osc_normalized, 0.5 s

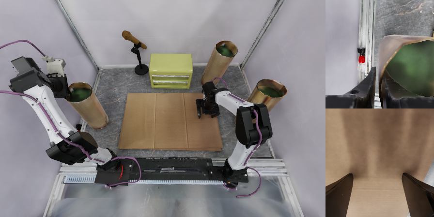R 328 -206 25, 18 0 -98, 8 -100 1, 76. L 263 499 307, 60 18 -78, 14 -98 -12, 7. Camera -98 6 853, 49 7 -87, 8 -100 -3

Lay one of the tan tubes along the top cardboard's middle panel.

[-0.006, 0.062, -0.003, 0.004, 0.001, 0.002, -0.80, -0.036, -0.203, 0.289, 0.193, -0.168, -0.207, 1.00]
